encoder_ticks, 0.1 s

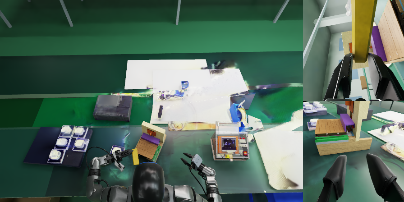R joints 15 -49 -9 -2 39 -15 55, 229 -190 127, 62 76 -18, 78 -62 5, 30. L joints -17 52 2 11 74 -70 28, 251 116 163, 35 -93 -8, 12 13 -98, 21. Camera -97 -6 1178, 57 0 -82, -1 -100 -1
2213,1490,1947,2020,2492,1872,2675,30,1855,2643,2067,2170,2893,1249,2366,21

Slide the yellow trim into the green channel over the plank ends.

2217,1486,1943,2021,2492,1873,2675,30,1863,2646,2066,2131,2873,1257,2306,0
